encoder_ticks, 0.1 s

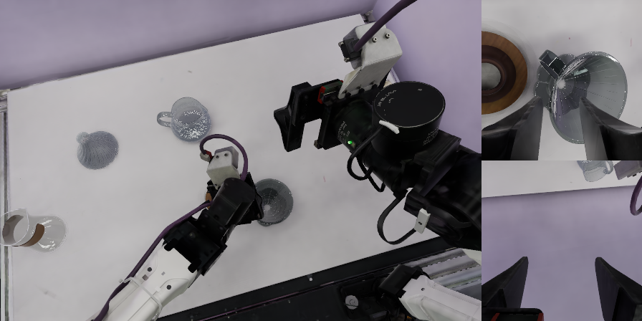R joints 27 72 84 -37 13 17, 340 -160 359, 90 21 -39, -15 97 17, 89. L joints -54 100 63 -10 -9 -48, 271 -58 94, 53 -45 -72, -17 -89 43, 36. Camera 138 -3 781, 31 -8 -95, -25 -97 0
2358,2863,3001,1624,2197,2241,89,1437,3191,2770,1939,1948,1502,36

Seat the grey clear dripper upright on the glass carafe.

2358,2863,3001,1624,2197,2241,89,1433,3192,2747,1944,1934,1484,36
